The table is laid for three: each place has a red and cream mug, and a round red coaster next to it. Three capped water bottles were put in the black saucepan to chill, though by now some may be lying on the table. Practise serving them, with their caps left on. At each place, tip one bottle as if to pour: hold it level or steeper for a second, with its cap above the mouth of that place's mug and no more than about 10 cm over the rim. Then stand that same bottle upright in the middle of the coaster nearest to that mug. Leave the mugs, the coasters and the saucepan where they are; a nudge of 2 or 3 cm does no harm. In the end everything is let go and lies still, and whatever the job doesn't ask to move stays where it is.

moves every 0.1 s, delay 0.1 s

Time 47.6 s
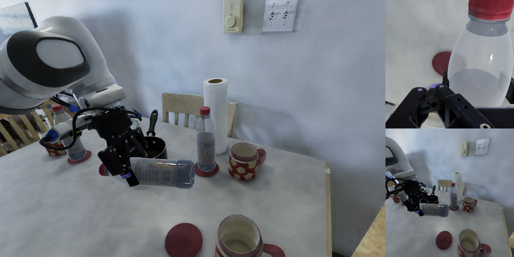C529 R466579335532592476516520597064e381448279

R593494486468475492490
R594495485468475490490
R595495485468475488490
R593495485468474486490
R592496486468473484490
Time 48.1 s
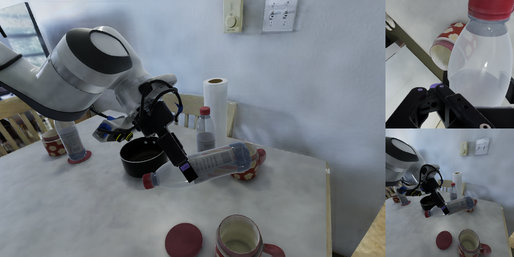C529 R497573325552575458490554584064e387456290

R587499490469473481490
R583502493470473479490
R572507497474476479490
R562511502479479479490
R544516508486485484490
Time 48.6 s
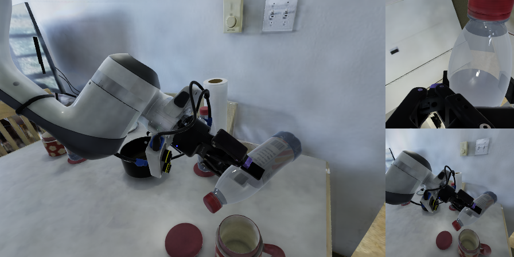C529 R526568316580543457484584552064e392467301

R531519511491489488490
R519518514495493493490
R513514514498496496490
R509511512500497498490
R507509510
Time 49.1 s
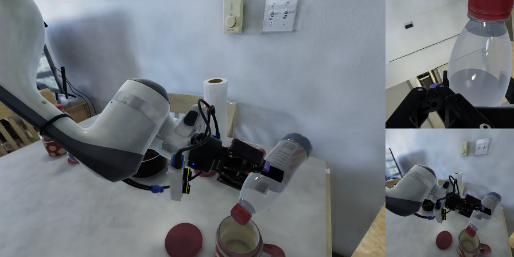C529 R534571316588528461489591541064e394477310

R506510508
R505511508
R504511507
R503509504
R503505502
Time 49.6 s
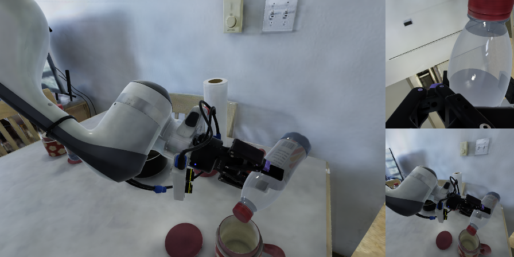C529 R535572318588528463489590541064e394479311

R502502500
hold
R501498499
R500499498
hold
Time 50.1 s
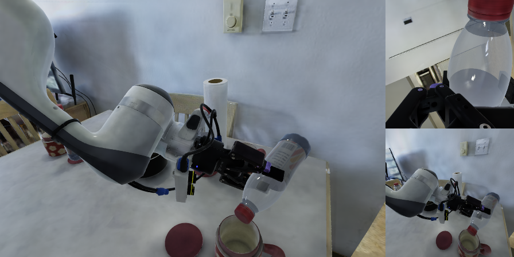C529 R536573318589527463489591541064e394481312

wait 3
R498499500
R498499500
R498499500
R498499500
R498500500
R498500500
R498501499
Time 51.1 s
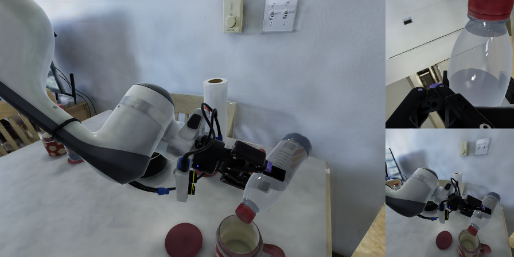C529 R536573318589527463489590541064e394481311

R498501499
R498501498
R499500498
R499500498
hold
hold
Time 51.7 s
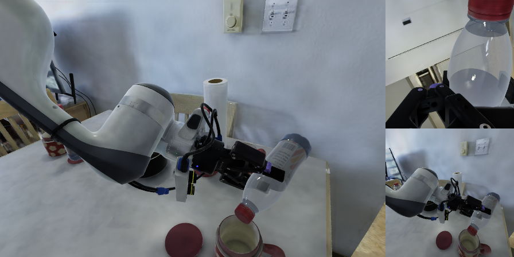C529 R536573318589528463489590542064e395481311

hold
hold
hold
R497495500497498502490
R494490500495497504490
R486484499488491511490
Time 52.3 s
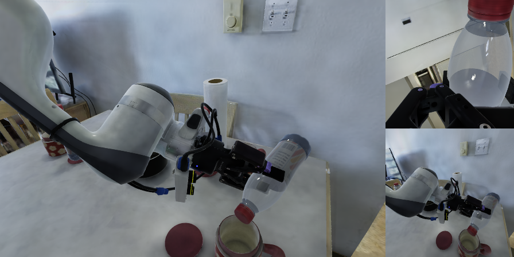C529 R536573318589528463488591540064e394479310

R478480499482486517490
R468479498474481522490
R462479496469479525490
R456482495465477524490
R453486495463476523490
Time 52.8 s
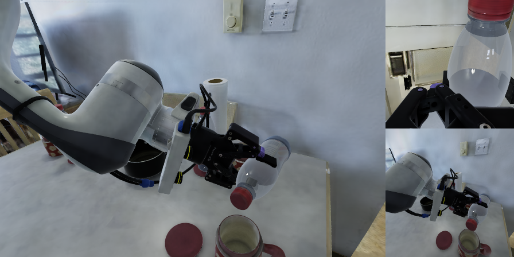C529 R529567318588538471462592507064e391468303

R450491494461476521490
R449495494459476519490
R449498493457476515490
R450499492456476511490
R453502490454476507490
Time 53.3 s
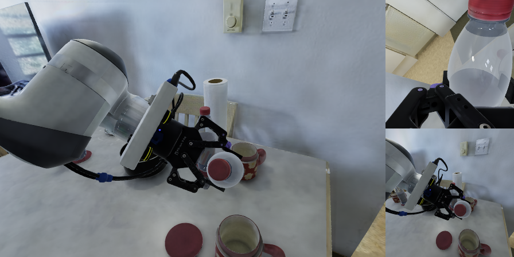C529 R512565318585547476448568449064e385456292

R456505490454476504490
R461509490454477500490
R466512490455477497490
R473517491461481495490
R479522493467484494490
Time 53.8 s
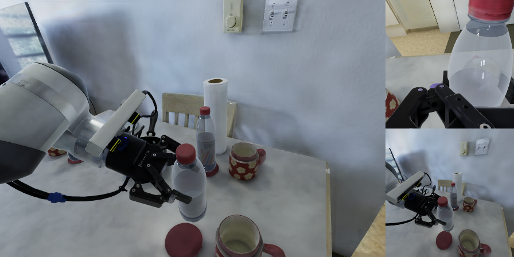C529 R495570317589540480470522407064e378453290

R491523495479491494490
R500523497487495494490
R508518498493499494490
R511514499497500494490
R514507500500501494490
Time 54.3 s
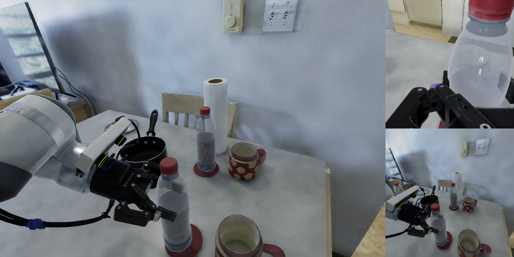C529 R488580315592536483482499402064e375457296

R515501501501501494490
R515498501501502495490
R514497500502502495490
R514497500502502495490
R514497500502502495490
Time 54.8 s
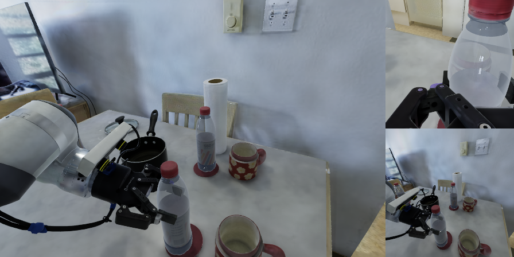C529 R488582316592534483482498402064e375459299

R512498499501502496490
R509499499500501497490
R505499499
R502499499
hold
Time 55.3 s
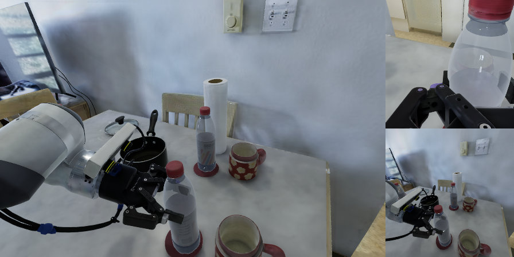C529 R491581316593531482481500402064e375462302

R499498499
R498498499
R497499500
R497499500
R497499500
R497499500
R497499500
R497499500
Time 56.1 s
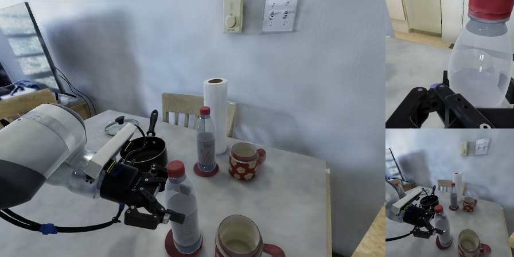C529 R492581316594530482481500402064e375462302

R498499499
R498499498
R499500498
R498500498
R498500498
hold
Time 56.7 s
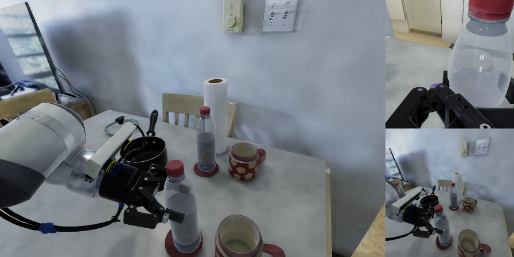C529 R491581316594530482481500402064e374462302

hold
hold
hold
hold
hold
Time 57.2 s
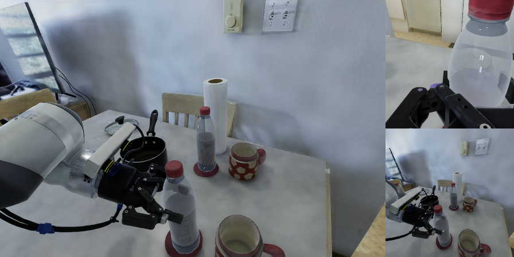C529 R491581315593531482481500402064e375461302

R501500500500500500525
R501500500500500500525
R501500500500500500525
R501500500500500500517
R500501501500500500508
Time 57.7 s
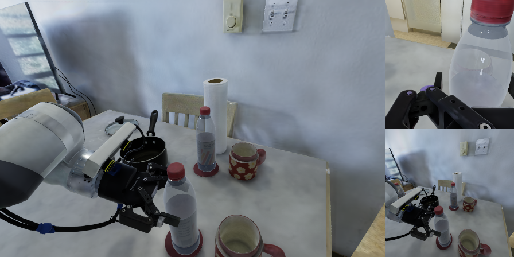C529 R491581315593531482481500402084e374461301

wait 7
R494498502
R489494503
R471485506
R455476507
R444474507
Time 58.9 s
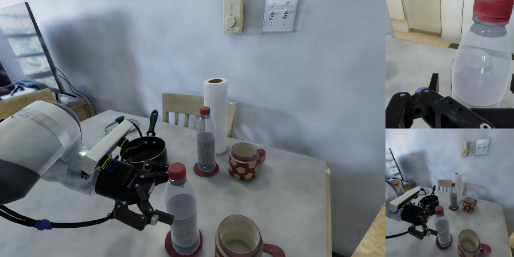C529 R488579317594530482481499402088e373460300

R440474505
R451480501
R464485498
R480490495
R490493495
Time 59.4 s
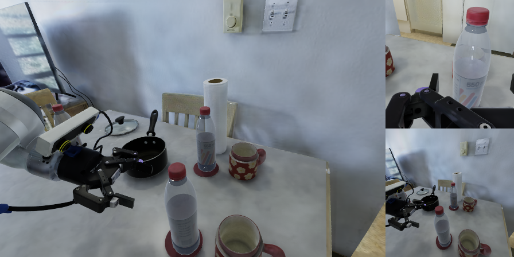C529 R471572321594530482481499402088e368451289

R496495495
R498497497
R499497497
R499497498
R499498498
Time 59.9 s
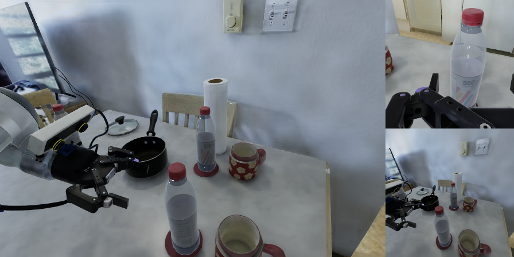C529 R469571320593531482481499402088e369449285

R499498499
hold
hold
hold
hold
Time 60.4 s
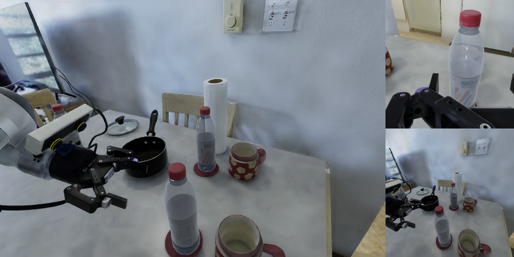C529 R469571320593531482481500402088e369449284

hold
hold
hold
hold
hold
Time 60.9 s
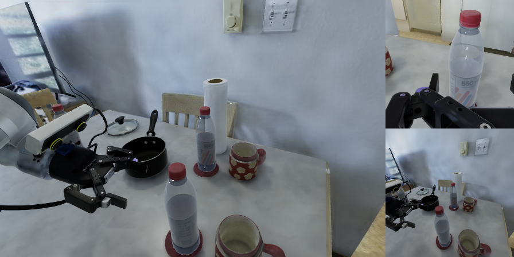C529 R469571320593531482481500402088e369449284

hold
hold
hold
hold
hold
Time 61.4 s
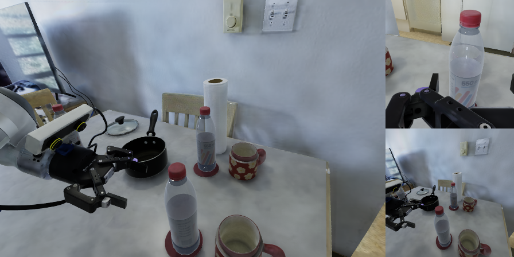C529 R469571320593531482481500402088e369449284

hold
hold
hold
hold
hold
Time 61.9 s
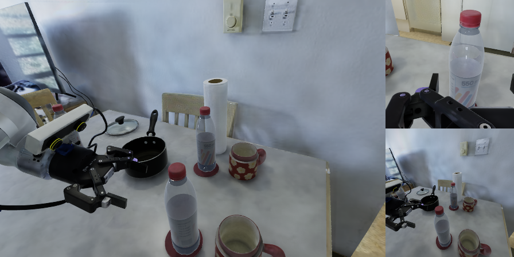C529 R469571320593531482481500402088e369449284

done
